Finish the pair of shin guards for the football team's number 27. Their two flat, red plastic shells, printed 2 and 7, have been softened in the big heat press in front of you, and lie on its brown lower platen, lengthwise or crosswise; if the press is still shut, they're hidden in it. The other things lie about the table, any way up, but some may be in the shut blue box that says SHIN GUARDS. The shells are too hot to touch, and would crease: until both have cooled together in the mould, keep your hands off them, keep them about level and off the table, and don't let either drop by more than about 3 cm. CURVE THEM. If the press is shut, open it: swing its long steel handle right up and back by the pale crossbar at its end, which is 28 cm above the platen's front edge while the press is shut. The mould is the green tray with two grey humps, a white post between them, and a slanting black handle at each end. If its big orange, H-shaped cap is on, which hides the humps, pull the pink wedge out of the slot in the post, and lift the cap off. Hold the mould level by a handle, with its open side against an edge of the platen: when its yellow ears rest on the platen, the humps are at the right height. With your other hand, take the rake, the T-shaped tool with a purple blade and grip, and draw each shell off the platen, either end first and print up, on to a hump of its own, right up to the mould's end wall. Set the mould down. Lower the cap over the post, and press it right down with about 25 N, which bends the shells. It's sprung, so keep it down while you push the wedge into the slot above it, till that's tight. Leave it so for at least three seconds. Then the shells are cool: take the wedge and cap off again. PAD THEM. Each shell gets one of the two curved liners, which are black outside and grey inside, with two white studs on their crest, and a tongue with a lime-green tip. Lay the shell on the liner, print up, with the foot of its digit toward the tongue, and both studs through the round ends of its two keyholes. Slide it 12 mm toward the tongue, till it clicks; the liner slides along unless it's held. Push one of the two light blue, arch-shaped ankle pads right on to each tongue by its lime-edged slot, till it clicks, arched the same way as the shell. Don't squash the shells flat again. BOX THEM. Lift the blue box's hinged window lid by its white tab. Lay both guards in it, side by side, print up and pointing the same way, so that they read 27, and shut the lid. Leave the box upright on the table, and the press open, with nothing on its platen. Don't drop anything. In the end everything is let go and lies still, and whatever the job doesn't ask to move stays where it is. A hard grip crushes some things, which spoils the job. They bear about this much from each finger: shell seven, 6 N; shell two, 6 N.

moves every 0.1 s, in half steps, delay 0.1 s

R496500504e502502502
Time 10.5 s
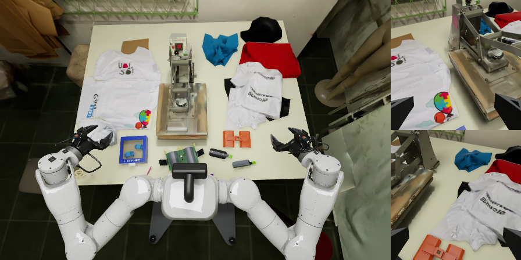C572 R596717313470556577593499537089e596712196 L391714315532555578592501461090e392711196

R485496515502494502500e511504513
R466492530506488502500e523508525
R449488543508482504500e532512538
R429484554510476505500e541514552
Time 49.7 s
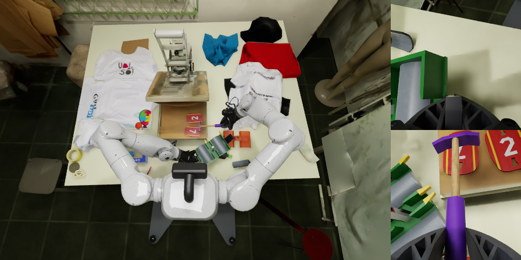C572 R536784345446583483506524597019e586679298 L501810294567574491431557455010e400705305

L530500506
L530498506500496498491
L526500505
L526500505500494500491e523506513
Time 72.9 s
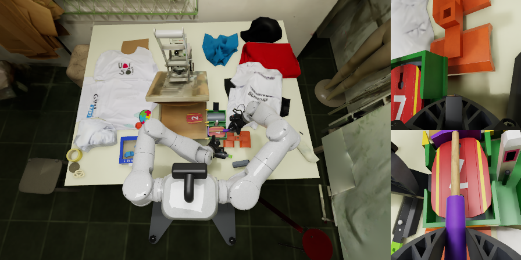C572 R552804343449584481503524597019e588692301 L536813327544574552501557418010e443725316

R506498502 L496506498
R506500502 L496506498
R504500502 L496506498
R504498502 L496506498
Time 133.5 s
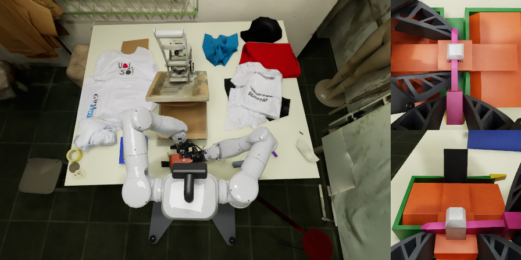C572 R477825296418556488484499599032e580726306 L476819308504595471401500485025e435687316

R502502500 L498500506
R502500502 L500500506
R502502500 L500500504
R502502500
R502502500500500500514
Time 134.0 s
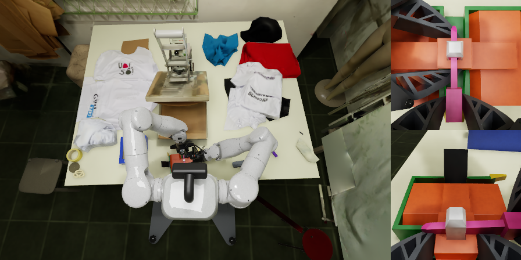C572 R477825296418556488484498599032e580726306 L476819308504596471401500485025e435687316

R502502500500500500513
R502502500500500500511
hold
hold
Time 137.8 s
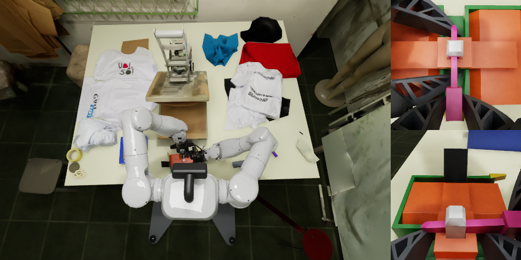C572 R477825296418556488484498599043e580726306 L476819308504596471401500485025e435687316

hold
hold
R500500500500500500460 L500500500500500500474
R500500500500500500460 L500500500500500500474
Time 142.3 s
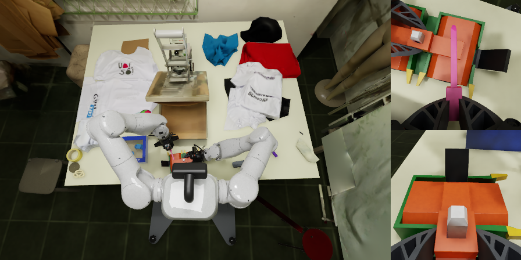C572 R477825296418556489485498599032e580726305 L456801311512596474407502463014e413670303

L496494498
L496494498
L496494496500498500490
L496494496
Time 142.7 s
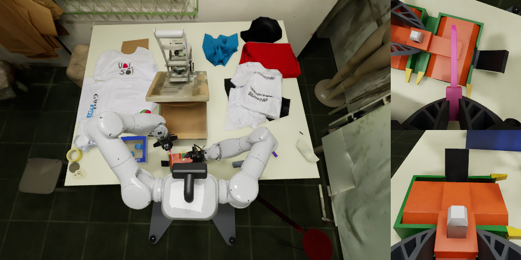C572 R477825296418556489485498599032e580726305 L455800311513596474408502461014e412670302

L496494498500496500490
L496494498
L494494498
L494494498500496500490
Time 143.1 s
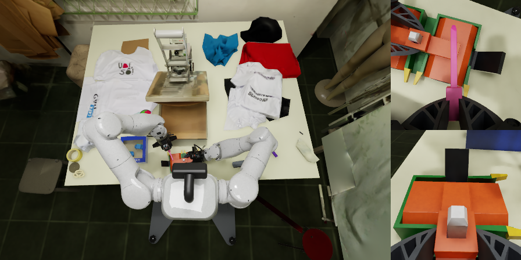C572 R477825296418556489485498599032e580726305 L454799310513596474408502460014e411669301

L496494498
L498496498
hold
hold
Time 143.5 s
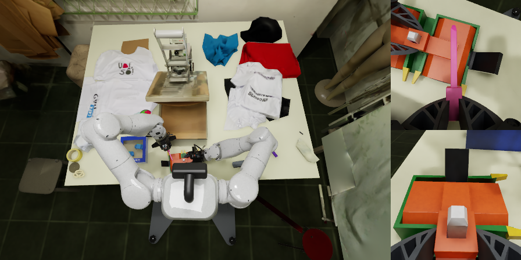C572 R477825296418556489485498599032e580726305 L454798310513596474409502459014e410669300

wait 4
L504506502500490496490e490506497
L507522512499464490490e472524498
L503546524495432484490e452546499
L480570537493406486490e438566495
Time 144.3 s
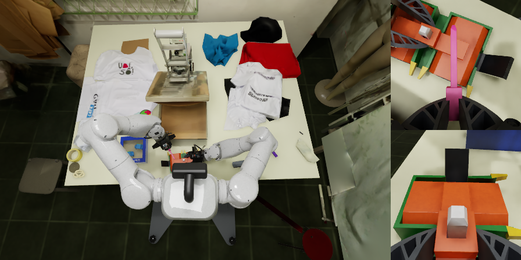C572 R477825296418556489485498599032e580726305 L455802313526594479423507437014e405673299

L444590539492394494490e431576486
L406604527490392501490e431578478
L382604503489402509490e439572473
L383590483489422513490e452558471
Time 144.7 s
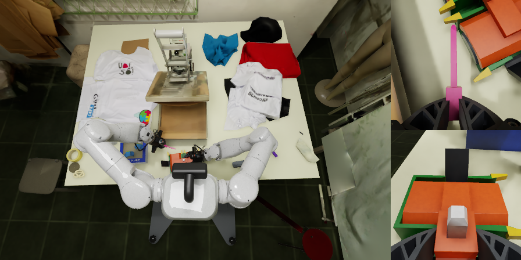C572 R477825296418556489485498599032e580726305 L439821320535594499487504401014e393685296

L421560480491452510490e471538480
L465526488496482504490e488518491
L492508498
hold
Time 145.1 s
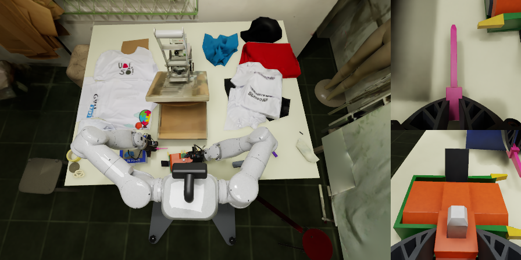C572 R477825296418556489485498599032e580726305 L429828317531595502508500400014e388691293

hold
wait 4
R502494500 L500512500
R500488500 L500524500
R500484504 L500530496
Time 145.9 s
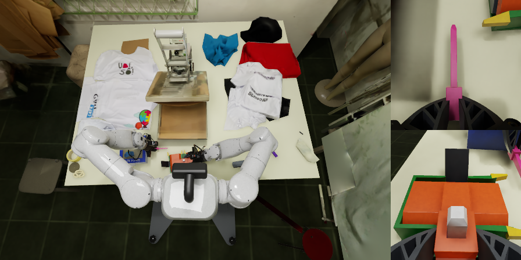C572 R477825295418557488484499599032e580726305 L429830318531595503508500400014e389693294

R500480508 L500530496
R500484508 L500522498
R495476512 L500510498
R495468514
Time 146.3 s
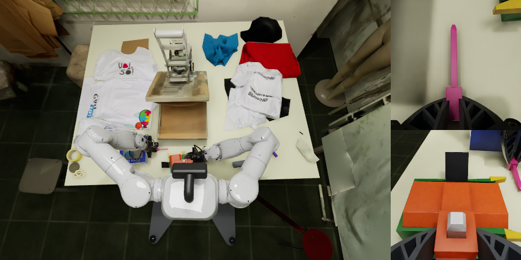C572 R478822294419557487484500599032e581724305 L429834317531595502507500400014e390696296

R495472514
R495470514 L500500500500500500519
R495466514 L500500500500500500519
R495460514 L500500500500500500515
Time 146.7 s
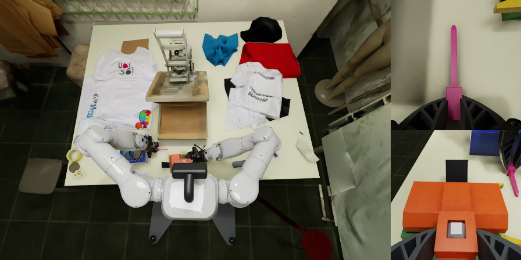C572 R478818294419557487484500599032e583721305 L429834317531595502507500400029e390696296

R495470514
R493470514
R493464514
R493458516
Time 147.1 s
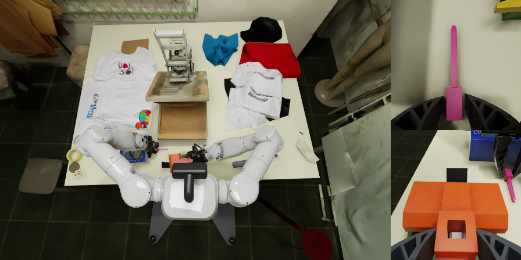C572 R478813294419557487484500599032e585718305 L429834317531595502507500400031e390696296

R495460516
R495460514
R493468514
R501470516
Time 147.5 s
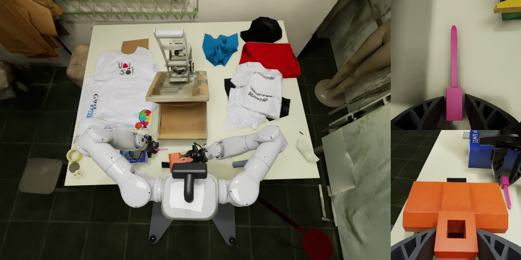C572 R478808294419557487484500599032e587714303 L429834317531595502507500400031e390696296

R509470519
R513470521
R513470521
R515468521
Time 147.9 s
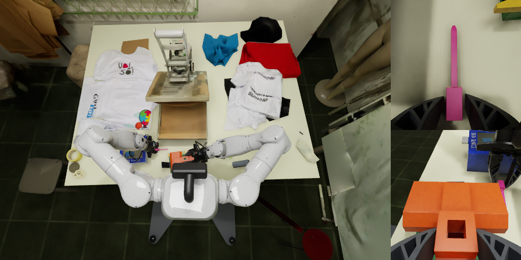C572 R481803296419557487484500599032e590711301 L429834317531595502507500400031e390696296

R515468521
R511472519
R538458528 L492460500500496496500
R568442540 L486420499500494494500
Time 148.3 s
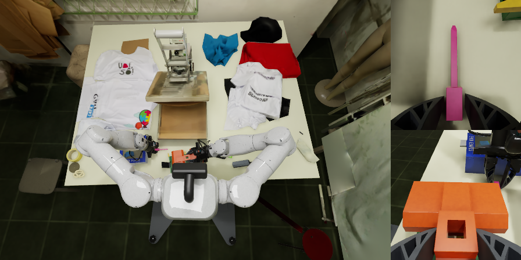C572 R486798297419557486483501599032e596706296 L428832316531595502508499400031e388694293

R581432553504504502490 L492406508503488484500
R581432551504504502490 L499410514505482476500
R581432549506504504490 L501416510506478472500
R581432549506504504490 L503418510506480470500
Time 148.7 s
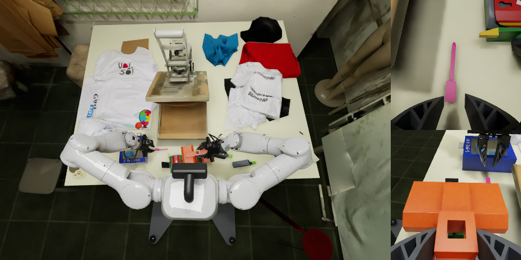C572 R504787303419557485483501599032e607700281 L427815316544589506518498402031e382686281

R556452541506506502490 L503450510505488482500
R526472532506506502490 L501480512504496496500
R513480517 L504496504
R511482519
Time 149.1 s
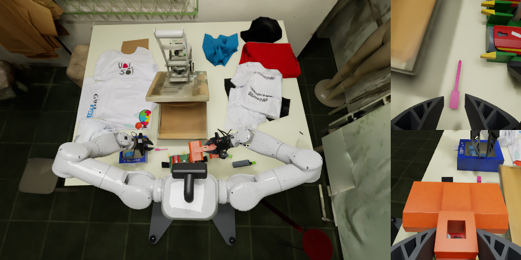C572 R512781307419557487484500599032e612699271 L427809318550586511523498403031e379683273

R511484519
R511484517
R509484517
R507486516
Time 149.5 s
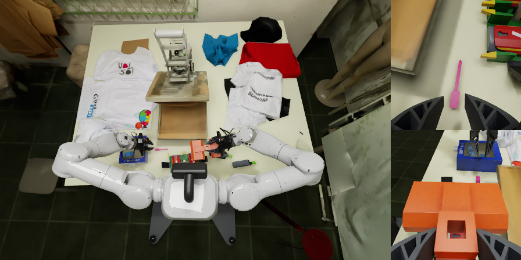C572 R514779308419557487484500599032e613699268 L427809318550586511523498403031e379683273

R507486514
R507486514
R505486514
R505488514
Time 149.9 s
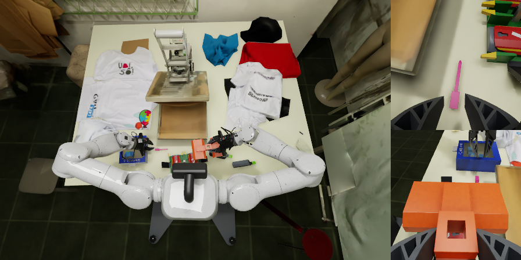C572 R516778309419557487485500599032e613700267 L427809318550586511523498403031e379683273

R505488514
R505488514
R503488514
R503488514
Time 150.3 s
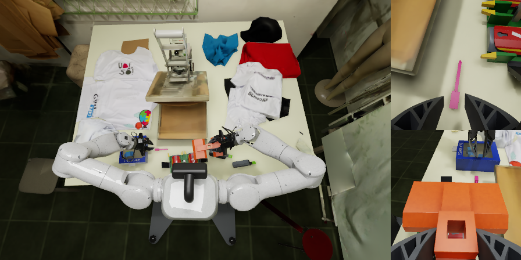C572 R517778309419557487485500599032e614700266 L427809318550586511523498403031e379683273

R505488512
R505486514
R505488514
R505488514
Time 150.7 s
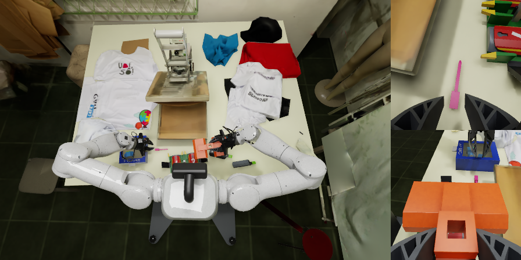C572 R518777310419557487484500599032e614700265 L427809318550586511523498403031e379683273

R503488512
R501488512
R499490512
R499492512
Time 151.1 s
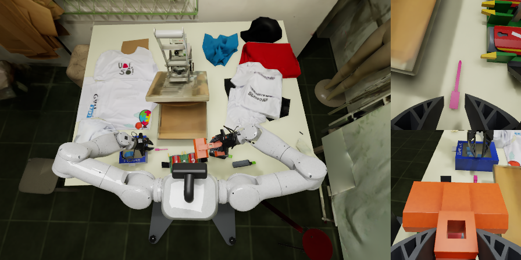C572 R519776310419557487485500599032e614701264 L427809318550586511523498403031e379683273

R499492510
R497492510
R497492510
R498494506
R500498504
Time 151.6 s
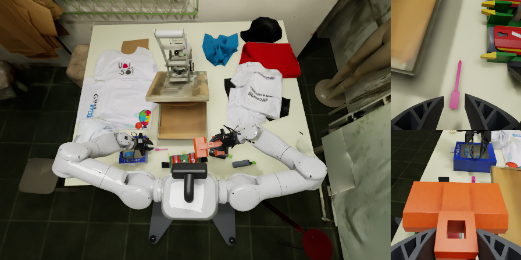C572 R518776311418556489485499599032e614701264 L427809318550586511523498403031e379683273

hold
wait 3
R504502504e500500502
R515512517498504502490e500504506
R530528532496508502490e497510510
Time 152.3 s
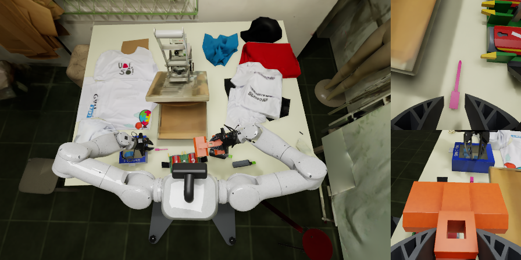C572 R519776313418556489486498599032e614701265 L427809318550586511523498403031e379683273

R546544545496512502490e497514516
R559556555498514502490e495520518
R573570560496518500490e495526520
R585578559496520500490e495532520
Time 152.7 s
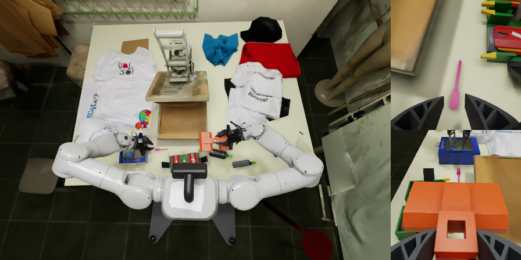C572 R531786324416554497496500600032e613705268 L427809318550586511523498403031e379683273

R593584551498520500490e493536518
R602590542498520498490e493542514
R604592530498518496490e493544512
R603590518498518494490e494544508
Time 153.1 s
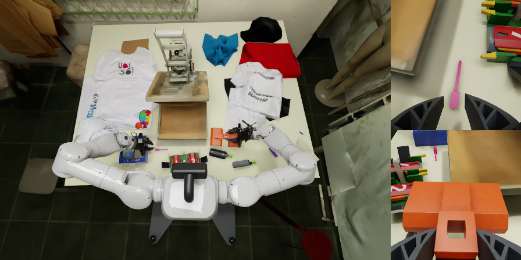C572 R550803333416554508509500600032e612712271 L427809318550586511523498403031e379683273

R600584506498518494490e494542502
R590574495500514494490e494540498
R577562490500512494490e494534496
R559548487498508496490e496526496
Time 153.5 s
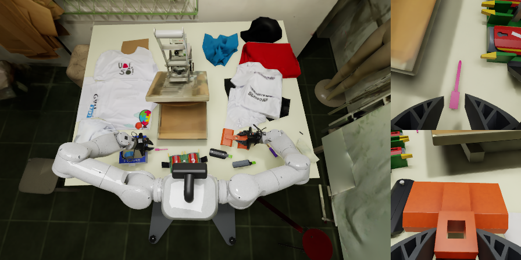C572 R568818333420557517520499598032e611720271 L427809318550586511523498403031e379683273

R537528490498506496490e498516498
R514512497e500504498
R504504498
R502502496
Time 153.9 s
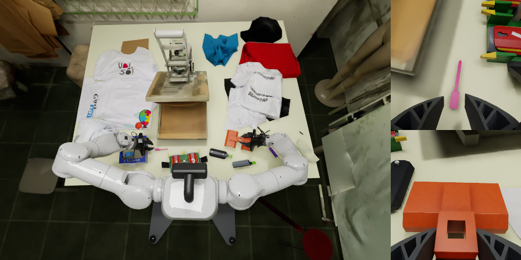C572 R572821333421558519522499597032e611722270 L427809318550586511523498403031e379683273

R502502496
R500502496
R502502496
R502502496
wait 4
L502500500500498496500e496506496
L510504505501498488500e489522489
L516508509501496478500e479546479
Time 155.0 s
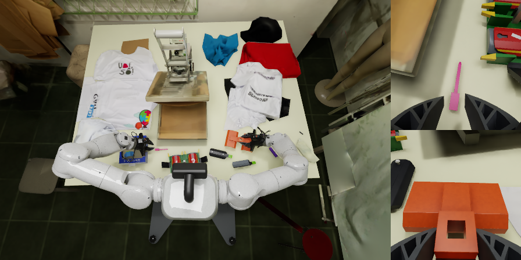C572 R573821332421559519522499597032e611722270 L428809318553584511523498403031e377686271

L511512511502492472500e472566464
L498514506504488468500e469580446
L472518500506482466500e470586428
L437522486508476468500e477586409
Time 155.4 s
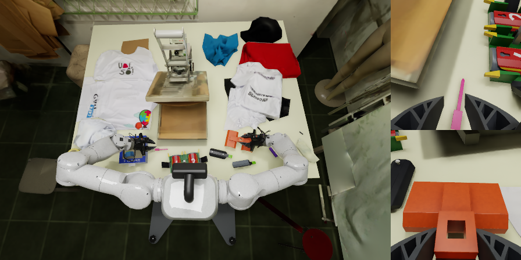C572 R573821332421559519522499597032e611722270 L429810320570569518529496404031e373699261

L400528464507472476500e486576391
L369532437507468484500e497562380
L347534403504468494500e507544376
L342530381502468502500e517526381
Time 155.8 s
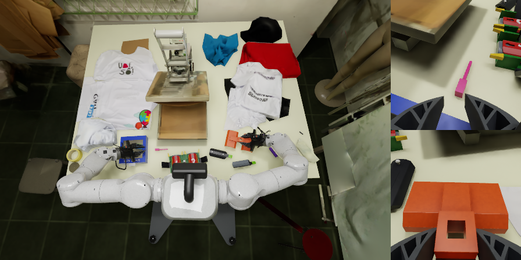C572 R573821332421559519522499597032e611722270 L406815309573559535545497411031e371711241

L349518373500470508500e522510391
L367512368495476512500e525498409
L400502390497482512500e522492431
L440498429498488508500e514492459
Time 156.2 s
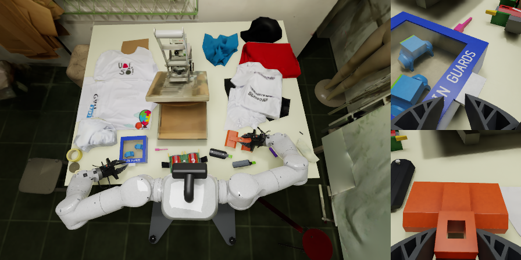C572 R573821332421559519522499597032e611722270 L380817286562563546559500419031e374713224

L476500467498494502500e507496484
L492500492
hold
hold
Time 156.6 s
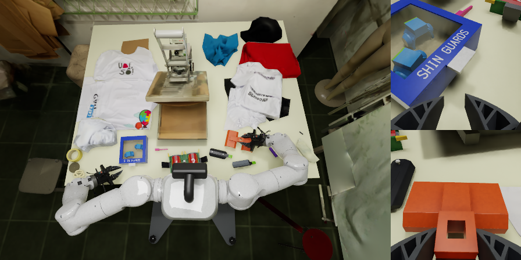C572 R573821332421559519522499597032e611722270 L377817281561564547562499421031e376712220

hold
hold
hold
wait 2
R500508500 L510504507500500500469
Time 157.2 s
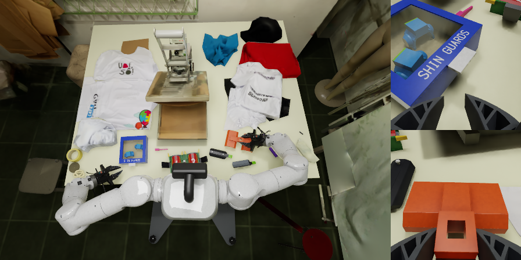C572 R573821332421559519522499597032e610722271 L377817281561564547561500421031e376713220

R500516500 L519510511500500500469
R498520502 L525514513500500500482
R498520502 L525514513
R498522502 L525514513e504512492
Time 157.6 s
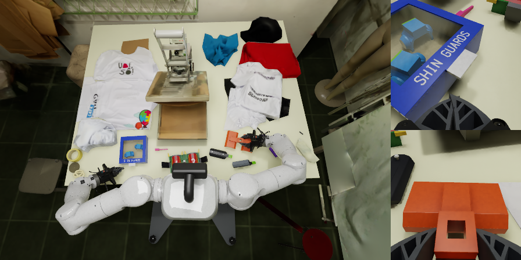C572 R573825332421559518522499597032e609724272 L380819284560564547562500421000e376713220

R498522502 L525514513500498500500e505514490
R498512502 L515508511
R498504502 L516510509
L517516511
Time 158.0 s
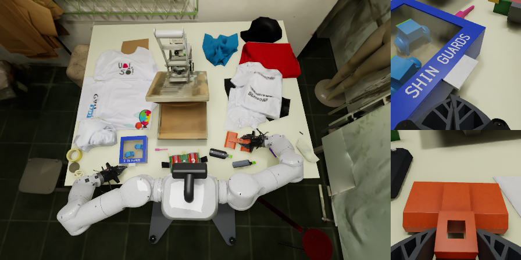C572 R573827332421559518522499597032e608726273 L384822286560565548562500422000e376715220

L521518515
L519518517
L519518517
L521518517
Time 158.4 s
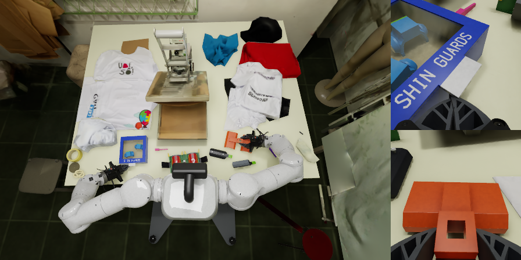C572 R573827332421559518522499597032e608726274 L387826288560564548562500422000e376717221

L513512511
R500500500500500500528 L506492506
R500500500500500500528 L502476504
R500500500500500500524 L502470502
